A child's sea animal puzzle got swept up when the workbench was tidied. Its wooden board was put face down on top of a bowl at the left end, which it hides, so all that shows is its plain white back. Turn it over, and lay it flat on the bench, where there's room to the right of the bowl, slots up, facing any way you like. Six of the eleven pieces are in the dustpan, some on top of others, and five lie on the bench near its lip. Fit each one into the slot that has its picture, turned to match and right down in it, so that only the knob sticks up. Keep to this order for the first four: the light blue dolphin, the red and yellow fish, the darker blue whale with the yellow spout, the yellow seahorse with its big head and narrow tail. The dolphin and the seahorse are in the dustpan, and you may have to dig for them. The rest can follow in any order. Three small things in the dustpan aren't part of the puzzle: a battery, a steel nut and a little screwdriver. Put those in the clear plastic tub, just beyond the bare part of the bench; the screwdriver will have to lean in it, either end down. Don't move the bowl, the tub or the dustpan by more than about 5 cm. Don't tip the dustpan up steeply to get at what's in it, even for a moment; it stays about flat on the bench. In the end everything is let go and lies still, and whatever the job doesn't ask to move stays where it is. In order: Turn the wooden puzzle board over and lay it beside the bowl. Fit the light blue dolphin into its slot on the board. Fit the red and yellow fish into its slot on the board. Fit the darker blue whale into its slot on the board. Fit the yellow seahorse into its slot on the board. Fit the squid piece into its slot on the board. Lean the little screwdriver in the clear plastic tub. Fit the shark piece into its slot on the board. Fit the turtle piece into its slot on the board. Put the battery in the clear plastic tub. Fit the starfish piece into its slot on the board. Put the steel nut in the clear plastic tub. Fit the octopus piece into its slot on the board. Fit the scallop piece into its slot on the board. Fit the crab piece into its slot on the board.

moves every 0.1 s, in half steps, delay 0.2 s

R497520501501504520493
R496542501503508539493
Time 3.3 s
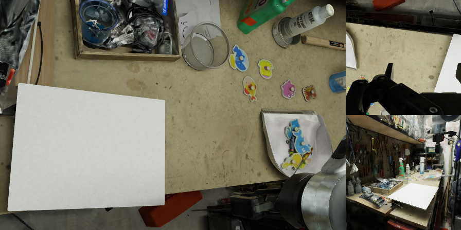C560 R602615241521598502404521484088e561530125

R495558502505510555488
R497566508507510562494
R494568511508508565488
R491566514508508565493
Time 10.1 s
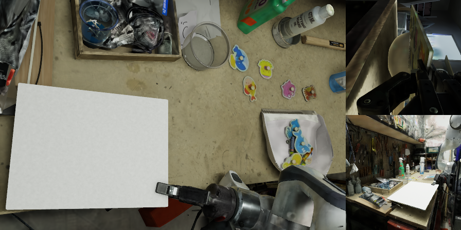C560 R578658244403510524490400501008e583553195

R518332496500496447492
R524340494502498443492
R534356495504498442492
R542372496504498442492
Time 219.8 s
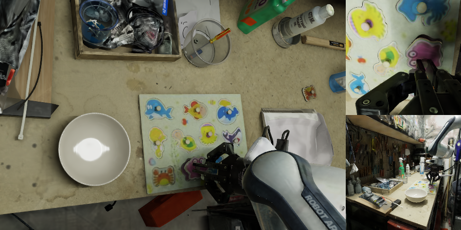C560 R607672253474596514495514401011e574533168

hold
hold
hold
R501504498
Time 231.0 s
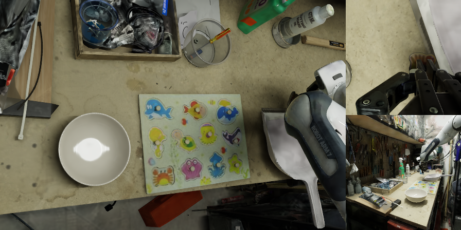C560 R681662295531593518463529412011e595559196

R390488439512584555490
R394488442508586554490
R397490445504586553490
R398490448500588551490
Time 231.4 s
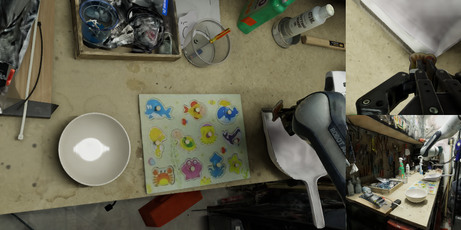C560 R664662286511598514423518438011e590551190

R399488450496588552490
R400488453492588550490
R401486455487586548490
R403486456483586547490
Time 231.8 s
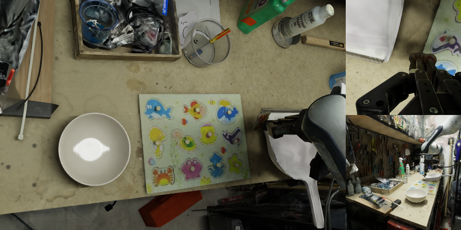C560 R648662277491599510403494478011e587546185

R403488456478586547490
R403488456476586547490
R403488456471584545490
R403488458467584543490
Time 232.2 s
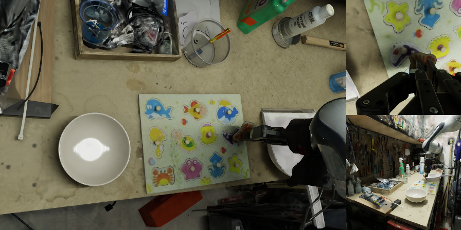C560 R633661270471596506407471523011e585543182

R399488456463582542490
R396490458461580541490
R393492454458576540490
R389492453456574539490
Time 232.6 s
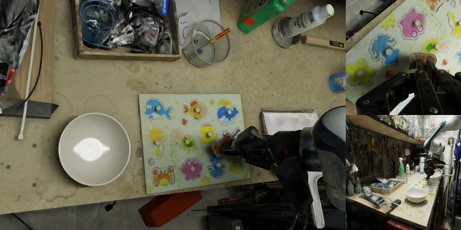C560 R615662260451587502436463568011e582540179

R385498454455570537490
R383502453453566536490
R399514461459556530490
R416526469466548524490
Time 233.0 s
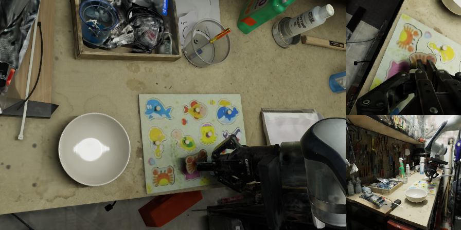C560 R598664252438578499465473590011e580539178

R450532486477536517490
R477536500485526512490
R499524515493518506490
R511516523499514502490
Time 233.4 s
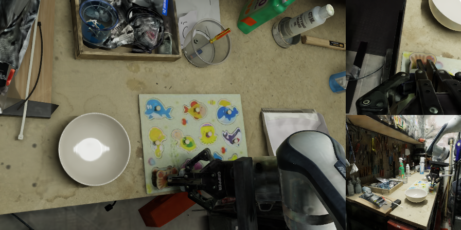C560 R586668245430571497483487598011e579538177

R515510529502512501490
R516506531503510499490
R517504530504510499490
R515504529504508499490
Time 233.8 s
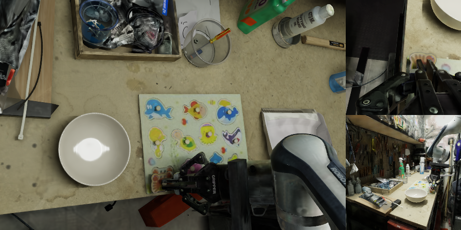C560 R586670244429570497485489598011e579539178

R514504524502506501490
R512504519
R507504515
R503502510
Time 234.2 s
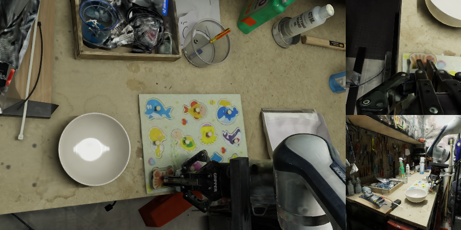C560 R587670247429570501489488599011e580539179

R501500504
hold
R499496497
R499496497
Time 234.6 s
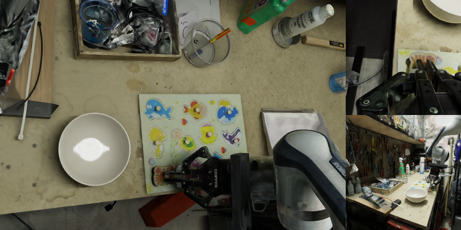C560 R588671248429571501489488599011e580540180

R498496495
R498496495
R498496495
R497496497
R499496497
R499496497
hold
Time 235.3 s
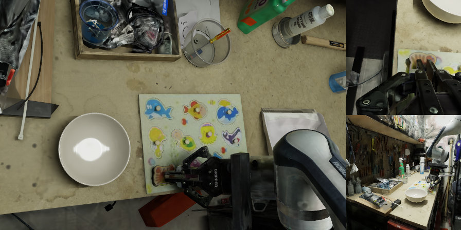C560 R588671248429570501489488599011e580540180

hold
R501502498503500499490
R500508500
R500510500
R500514500
R500516500
R500516500
R500516500
R500516500
R500516500
R500514500
R500510500
R500506500
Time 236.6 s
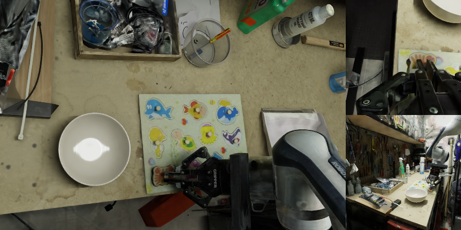C560 R588672248429570501490488599011e581541181

hold
hold
hold
hold
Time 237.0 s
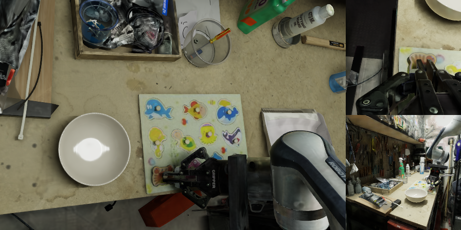C560 R588673248429570501489487599011e581541181

R498502499
R498504499499500502490
R501504496
R507504494
R510502491
R511502487499498502490
R514502484
R518502481
R518502479
R518502479
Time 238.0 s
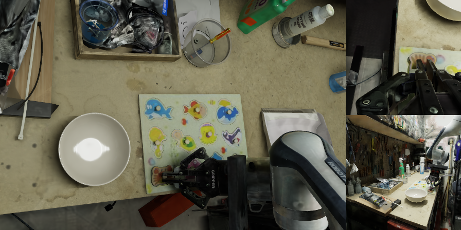C560 R588673248429570502489486598011e581541181

R515502478
R514502480
R512502479497496503521
R512502479497496503521
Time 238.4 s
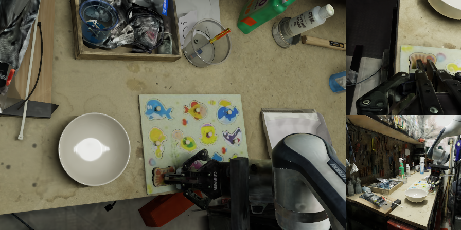C560 R589673247429570502489486598011e581541181

R512500479497496501521
R511494481496496501512
R508478484
R508462484
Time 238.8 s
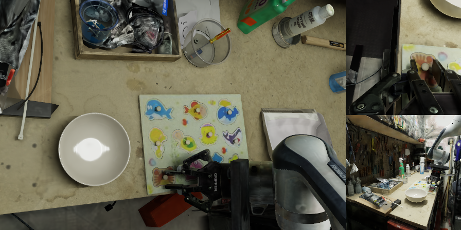C560 R589674246429570502489485598032e581541181

R514436486
R517412487495496502500
R556398499494498493500
R590396512492500486500
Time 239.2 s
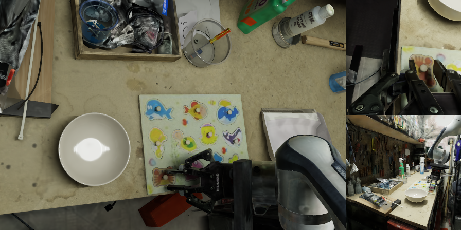C560 R590668247428570503488484598032e581539178

R621408523491500473540
R638424529490500464540
R644442531491500456540
R647454535489500449540
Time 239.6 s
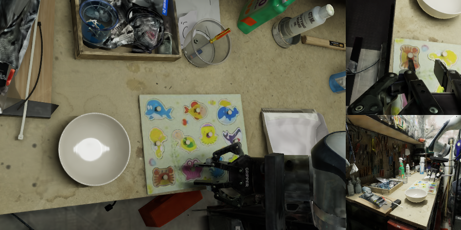C560 R604657251437577504486484598044e580537175

R650462538491502443536
R651466541490502441527
R651468542492502442518
R654472546492502442510
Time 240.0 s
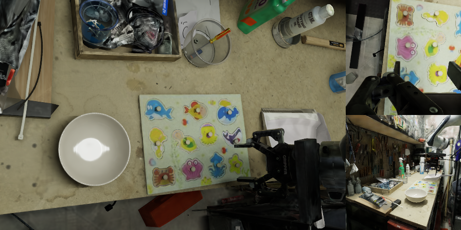C560 R625650257459591503483489598079e579537175

R652476545492504446500
R650482544490504452500
R633488538491504461500
R617490534490504469500
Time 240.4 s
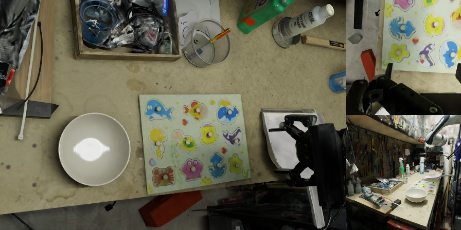C560 R645646264485599504481493598089e580539177

R597494527491504478500
R581494523491504484500
R558494515491504488500
R542496507493504491500
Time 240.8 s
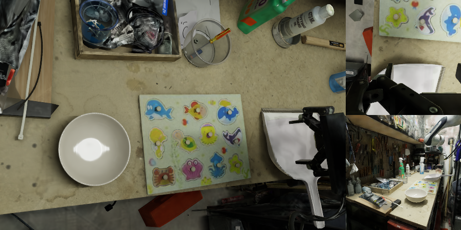C560 R658644268496600503481496598089e582542181

R530496500492504493500
R525496496491504495500
R523496496491504495500
R522496493491504495500
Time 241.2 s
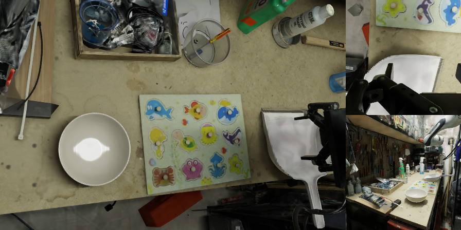C560 R661644270497600504481496598089e583543184

R515498493492502497500
R508498495494502498500
R503500497
hold
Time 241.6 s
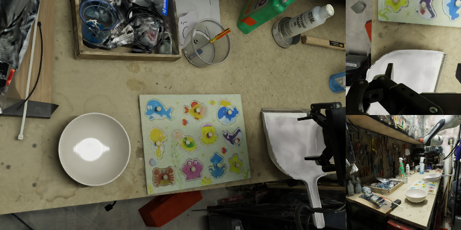C560 R663644270500600501482499598089e584544184

hold
hold
hold
hold
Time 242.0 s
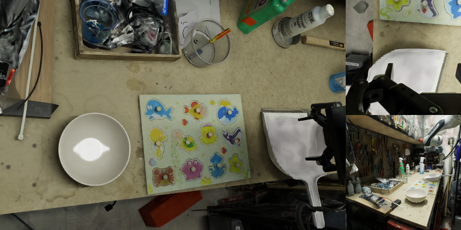C560 R664644269500600500482500598089e584544185

hold
hold
hold
hold
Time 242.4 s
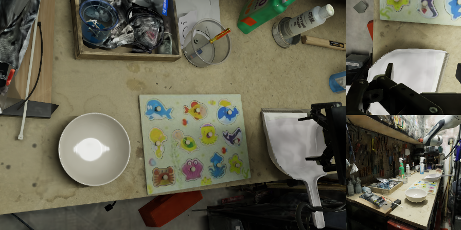C560 R664644269500600500482500598089e584544185

hold
hold
hold
hold
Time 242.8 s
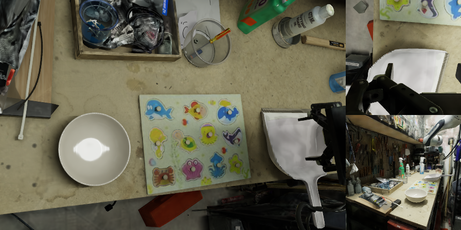C560 R664644269500600500482500598089e584544185

hold
hold
hold
hold
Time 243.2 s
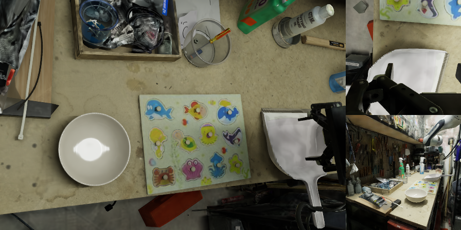C560 R664644269500600500482500598089e584544185

done
